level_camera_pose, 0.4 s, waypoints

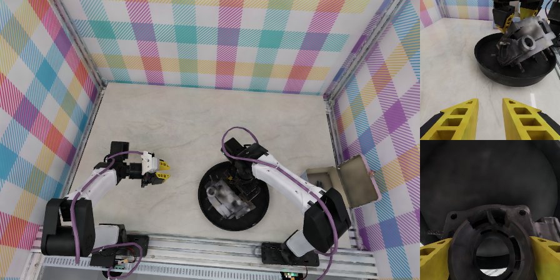R 121 885 293, -2 100 -2, 63 0 -78, 74. L -145 868 341, 93 35 11, 12 -1 -99, 23. Camera 1000, 1 88 48, 100 -1 0
R530721323498600498563500422074 L464717335593535511512499401023

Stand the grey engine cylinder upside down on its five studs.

R528719324492600500563505422055 L464717335593535511512499401024
